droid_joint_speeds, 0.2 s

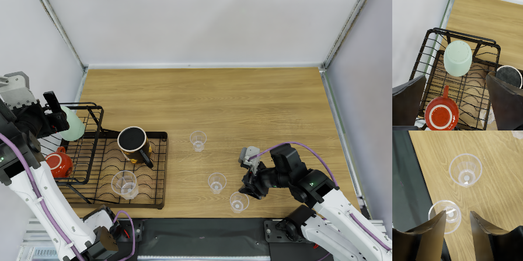R joints 34 39 32 -39 -31 -19, 120 -128 138, 21 77 -61, 94 -34 -11, 34. L joints 36 58 89 -61 18 11, 222 416 378, 85 23 -47, 26 -96 1, 86. Camera -169 1 969, 51 2 -86, 1 -100 -2

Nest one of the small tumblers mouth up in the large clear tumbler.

[0.14, -0.21, -0.52, 0.41, 0.19, 0.23, 0.60, 0.00, 0.00, 0.00, 0.00, 0.00, 0.00, 0.00]
